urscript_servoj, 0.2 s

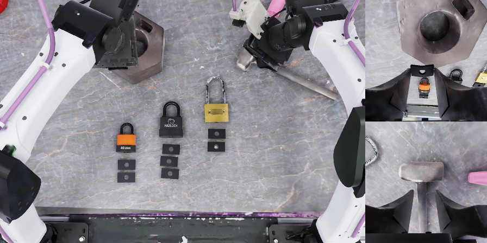R joints 8 124 94 -48 -22 -52, 430 -198 41, 14 40 -90, 90 -44 -6, 42. L joints -26 117 102 -61 -11 -28, 389 137 116, 29 7 -96, 7 -100 -5, 43. Camera 142 -6 851, 15 0 -99, 1 -100 0
servoj([0.1462, 2.1680, 1.6443, -0.8364, -0.3830, -0.9089]) # right
rq_move(133) # right
servoj([-0.4492, 2.0505, 1.7879, -1.0647, -0.1957, -0.4909]) # left
rq_move(132) # left

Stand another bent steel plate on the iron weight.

servoj([0.1480, 2.1868, 1.6032, -0.8071, -0.3846, -0.9164]) # right
rq_move(134) # right
servoj([-0.4753, 2.0573, 1.7805, -0.9878, -0.1572, -0.4260]) # left
rq_move(163) # left
